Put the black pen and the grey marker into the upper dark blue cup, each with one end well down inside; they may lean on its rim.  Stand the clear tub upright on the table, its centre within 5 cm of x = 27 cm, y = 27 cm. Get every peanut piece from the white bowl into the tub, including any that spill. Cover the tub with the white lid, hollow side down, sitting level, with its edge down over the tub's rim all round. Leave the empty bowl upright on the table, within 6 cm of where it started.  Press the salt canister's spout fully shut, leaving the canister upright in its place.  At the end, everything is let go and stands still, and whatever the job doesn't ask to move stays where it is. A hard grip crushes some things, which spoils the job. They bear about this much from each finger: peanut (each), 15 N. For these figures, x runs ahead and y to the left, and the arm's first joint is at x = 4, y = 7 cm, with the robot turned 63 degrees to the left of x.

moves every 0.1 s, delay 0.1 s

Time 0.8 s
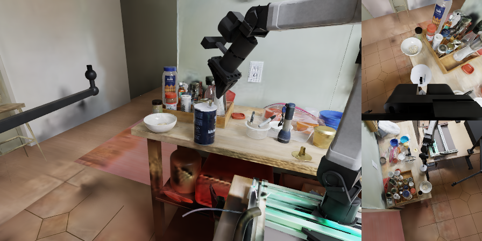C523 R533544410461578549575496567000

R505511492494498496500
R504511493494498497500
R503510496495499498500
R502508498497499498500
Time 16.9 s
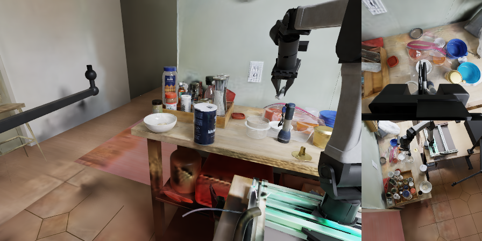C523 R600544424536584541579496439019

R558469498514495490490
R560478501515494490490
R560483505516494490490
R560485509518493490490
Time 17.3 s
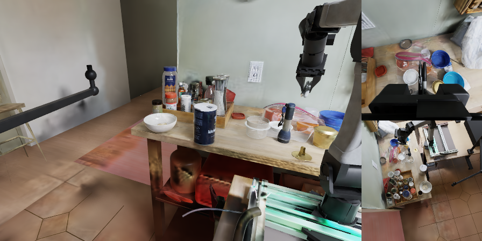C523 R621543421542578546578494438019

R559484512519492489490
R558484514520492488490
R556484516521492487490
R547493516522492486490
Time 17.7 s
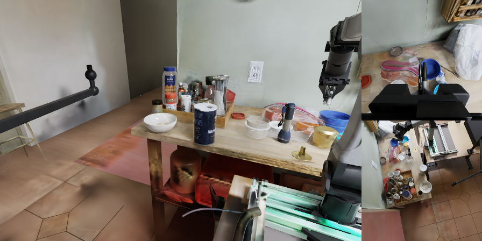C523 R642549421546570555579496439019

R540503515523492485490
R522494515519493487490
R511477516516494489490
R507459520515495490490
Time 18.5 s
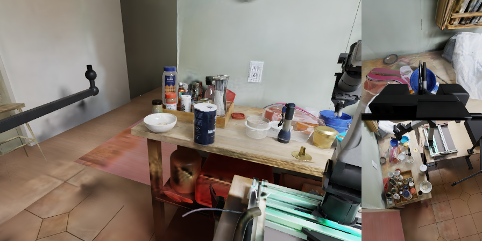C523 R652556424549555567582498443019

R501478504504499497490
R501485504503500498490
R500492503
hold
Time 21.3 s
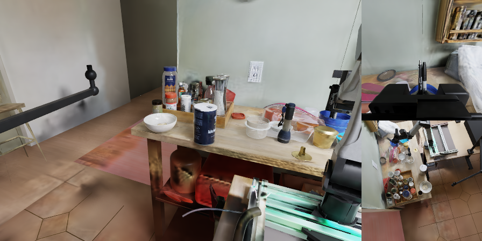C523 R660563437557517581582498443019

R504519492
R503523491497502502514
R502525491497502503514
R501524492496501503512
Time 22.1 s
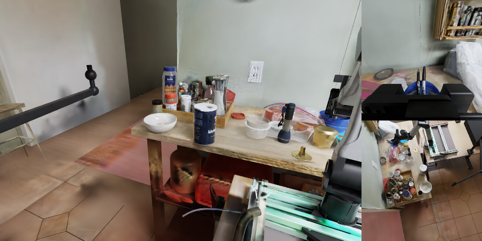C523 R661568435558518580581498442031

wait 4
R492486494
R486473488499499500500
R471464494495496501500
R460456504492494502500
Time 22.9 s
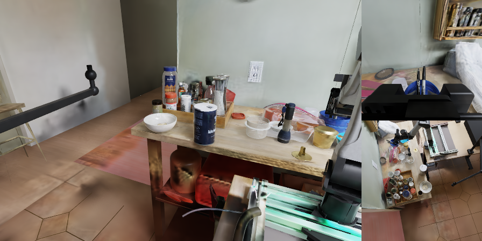C523 R659564433557519580581498442031

R446463514487490503500
R441472518483489504500
R439484508479489505500
R439493497476489504500
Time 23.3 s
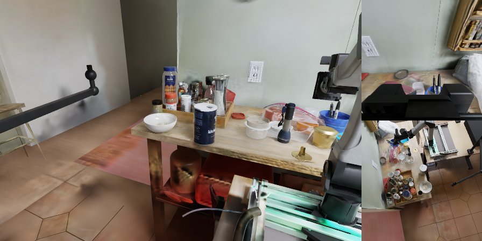C523 R641552442545527585589497454031

R438499488474489504505
R436499484473488503505
R435499480474487503500
R434499477474487502500
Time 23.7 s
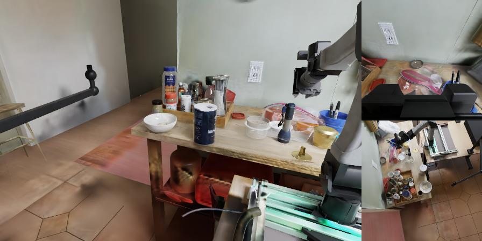C523 R620553443531548582595493469036

R435500474475487502500
R436501472475487503500
R438504470475487503500
R439509468474488503500
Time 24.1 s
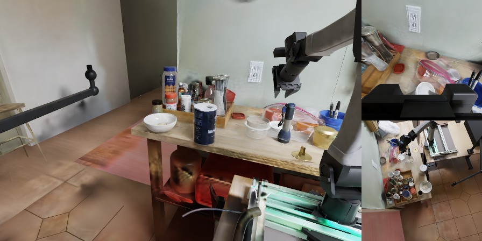C523 R598552440516564575599491487036

R440515463473488503500
R442517457472488503500
R447516450474489503500
R451513446476490504500
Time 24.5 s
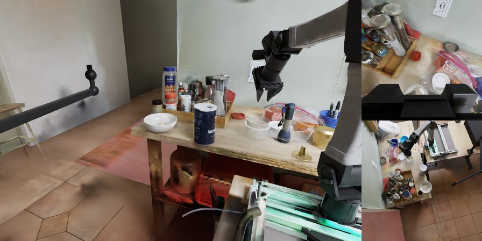C523 R579556433504579561600492503036

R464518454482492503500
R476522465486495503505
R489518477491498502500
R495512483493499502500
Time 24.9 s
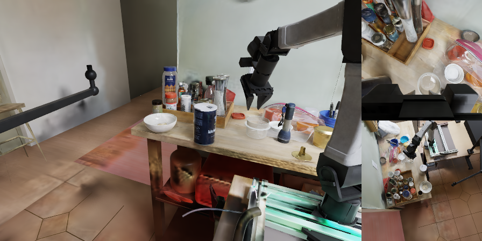C523 R571562423500587550599495510041

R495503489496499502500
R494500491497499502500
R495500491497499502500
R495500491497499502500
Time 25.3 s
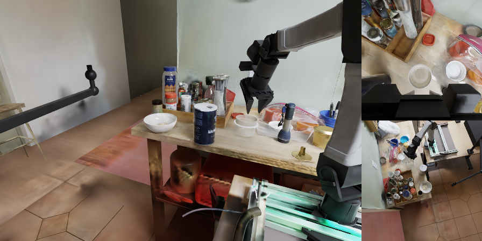C523 R571563423499587549599495510041

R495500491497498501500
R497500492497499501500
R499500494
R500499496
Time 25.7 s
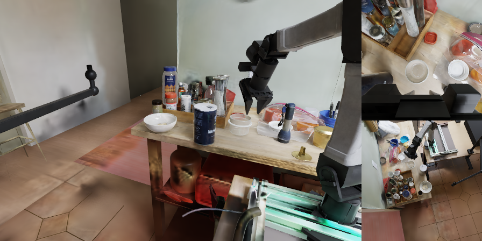C523 R569563421498588547599497511041

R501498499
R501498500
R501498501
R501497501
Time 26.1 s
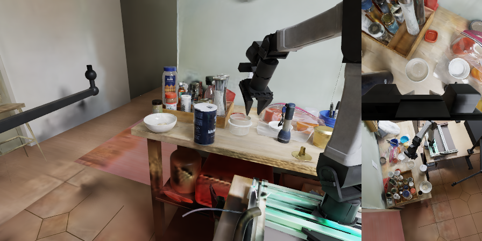C523 R569563420498589546599497511041

R501497501
R501497501
R501498501
R500497501
R500498501
R500498501
R487498508501496500500
R473498514501493500500
R474498515501493500500
R468502520501492500500
R468508521499492499500
R474510519499493499500
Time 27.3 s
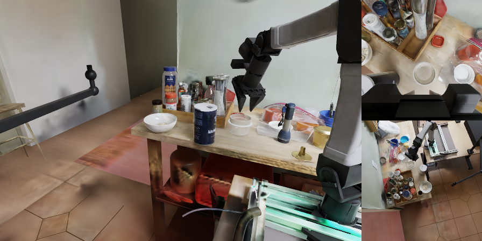C523 R561561424493588548598497518041

R478517518499494499500
R486522517499496499500
R488521518500497499500
R488522520501497500500
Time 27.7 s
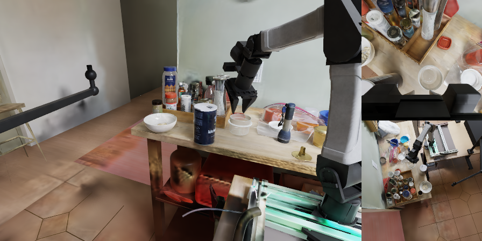C523 R557565426493589544598497522041

R488519520503497500500
R490519520503497500500
R491520518502497500500
R492521515
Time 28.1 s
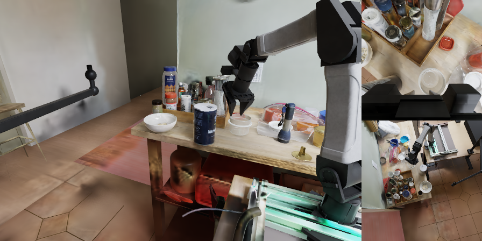C523 R555568429492588546598497522041

R493522513
R493523513
R494524512
R494523509499497499493
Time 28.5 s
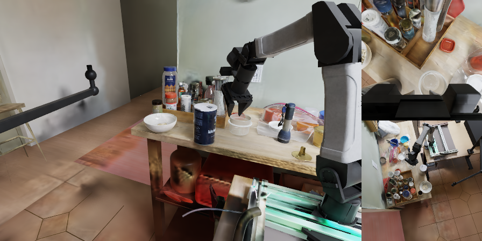C523 R555569431492588547598498522041

R495522507499497499493
R496519507499497499487
R496519506499497499488
R496518506499497499487
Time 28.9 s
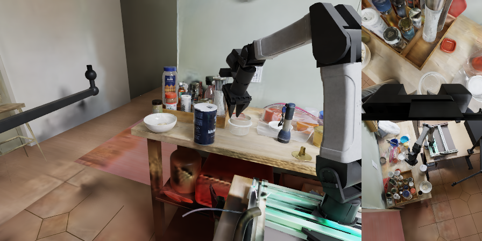C523 R554570431491588547598498522014

R496519506499498498500
R497517505499498498491
R498511503
R499503502
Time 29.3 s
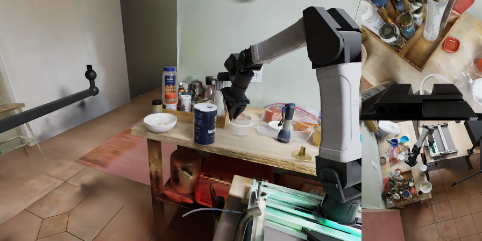C523 R554575432492589545597497524005

R499499502
hold
hold
R501500500500500500495
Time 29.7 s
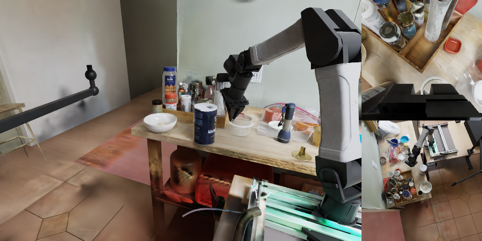C523 R553575433491588546597497525008

R501500500500501500495
hold
hold
hold
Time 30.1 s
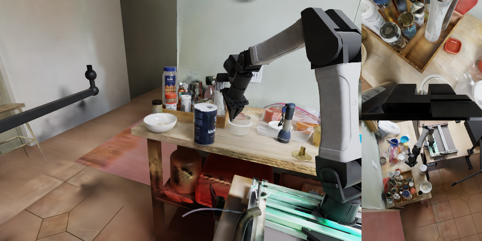C523 R553575433491588546597497525002

hold
R503491494
R505483489
R509482476
R514482463
R518483453
R517483454
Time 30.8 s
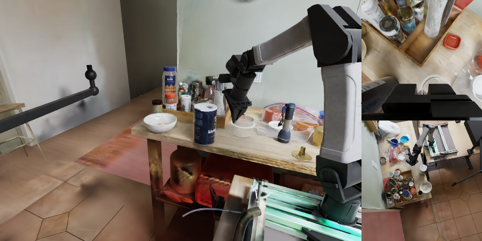C523 R556574424492589545597497525002

R511484468
R509486473
R508488476
R509490473
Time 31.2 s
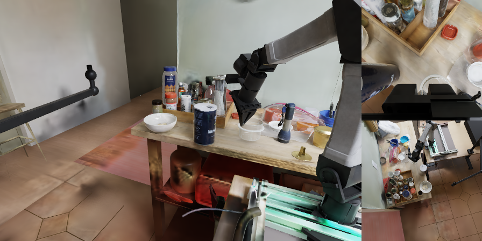C523 R560574415492589544597497525002

R507488479
R505489484503501501500
R504492487
R504495489
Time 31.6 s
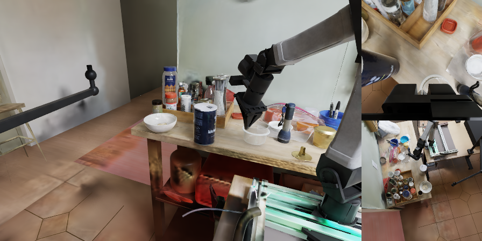C523 R562574409492589544597497525002

R503494492
R502494496504501502500
R501495498504501502500
R501498498503501501500
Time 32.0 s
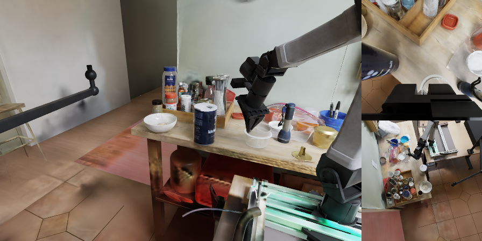C523 R562575407491589544597497526002

R501499498
R501498498
R501498498
R501498498501501501528
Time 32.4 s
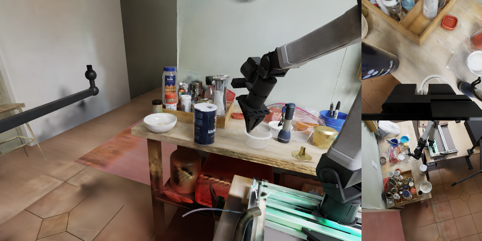C523 R562575407491589545597497526002

R501498498501501501528
R501498498501501501521
R500494501
R499493502503501501500
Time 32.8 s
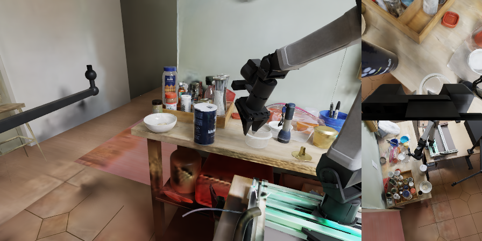C523 R563576406492590544597497526031

R499493502503501501500
R499494502
R500497502
hold
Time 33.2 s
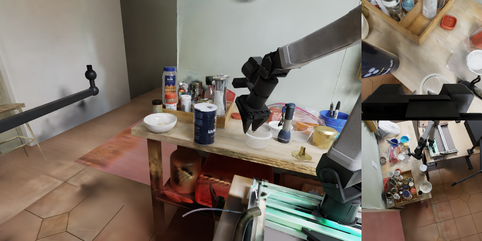C523 R562575406491588546597497525031

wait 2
R500484498
R500468495
R489449496502495499500
R479435499504490499500
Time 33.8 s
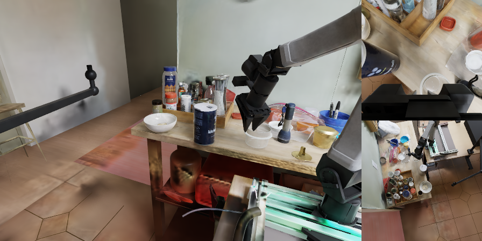C523 R561569406490588547597497525031

R469435500505485498500
R467443497503483496500
R464460496502480493500
R461476499501478491500
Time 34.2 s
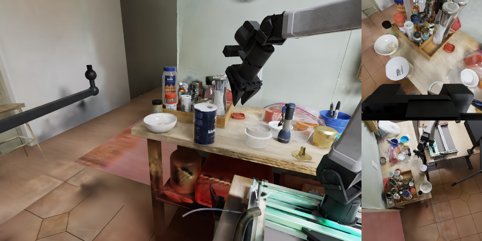C523 R547545410478579557592496540031

R456494502502475489500
R453501504503474488500
R448504508506472489505
R443503513509471491505
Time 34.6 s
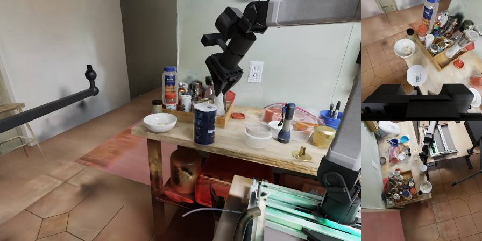C523 R530541411469578555578488562032

R440506517511470493505
R436508520513470495500
R435514520513470496500
R435519519513470497500
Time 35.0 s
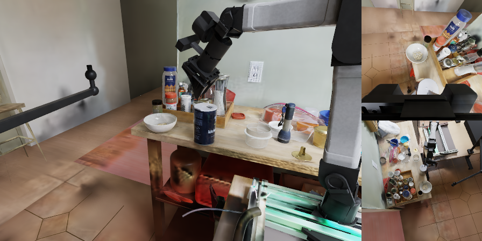C523 R513544415460575553558476578036

R437529518512471498500
R440537517511473499500
R444548516511475499500
R448559514510476499500
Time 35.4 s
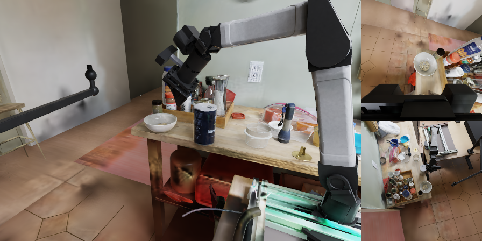C523 R496553419449570550538466586036

R455562513506480498500
R459559514504485498500
R471539511502489500500
R480520507502492501500
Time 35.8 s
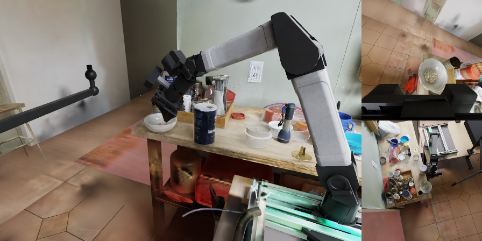C523 R486570423445570546525461589036

R486505504502494502500
R488502503502495502500
R491505501500495500500
R492506500500495500500
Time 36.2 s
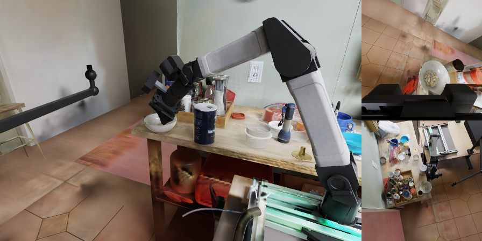C523 R485570424443568547525460588036

R493506500500495499500
R495506500499497499500
R496505501
R499502500
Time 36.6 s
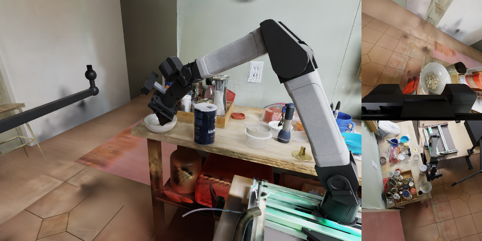C523 R483571424441568544521460589036

hold
R502500499
R502501499
R502501499
R502501499
R502501499
R502501499
R502501499
R502502499
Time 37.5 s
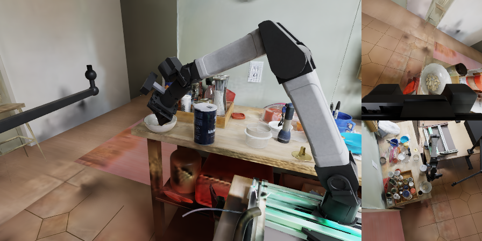C523 R482571424441568544521460589036

R496509503
R491515506
R489517507
R489518507
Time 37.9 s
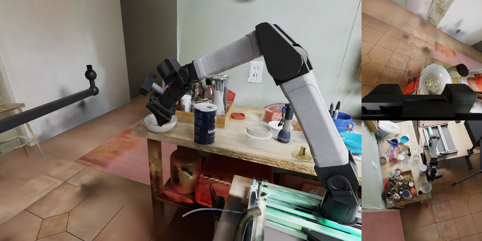C523 R481574425442569543520461590036

R490514507
R489508508
R490506508
R491504507502500502500
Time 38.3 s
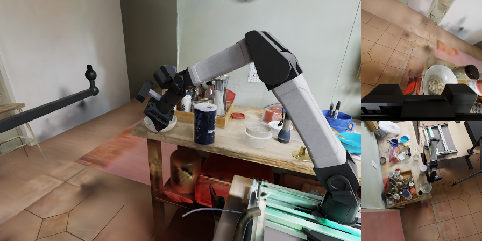C523 R478579426443570542519461590036

R492504507502500502500
R491504507502500502500
R490504508502500503500
R490503507502500503500
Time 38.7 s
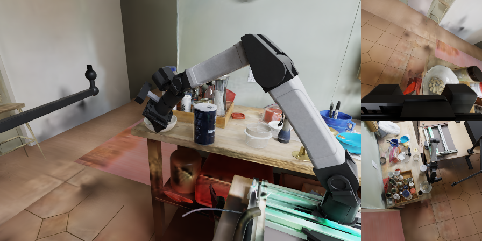C523 R477581427443570542519462590036

R492502506502500503500
R493499506502500503500
R493497505503500503464
R493497505503500503464
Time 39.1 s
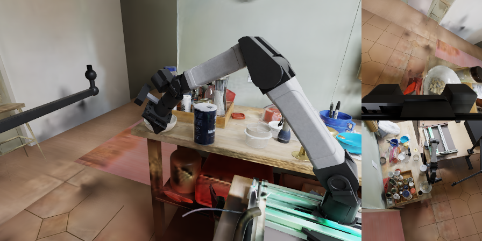C523 R477582428443571542519462590022

R494497505503500503478
R495498505502501502500
R497498505502501502500
R497498505502501502500
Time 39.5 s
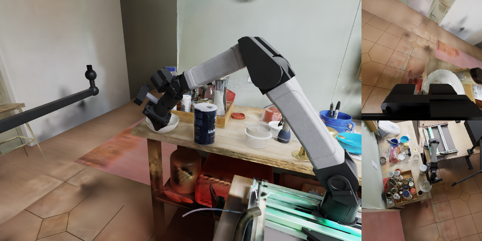C523 R476582428442570542519462590004

R498498504
R498498503
R499498502
R500498502
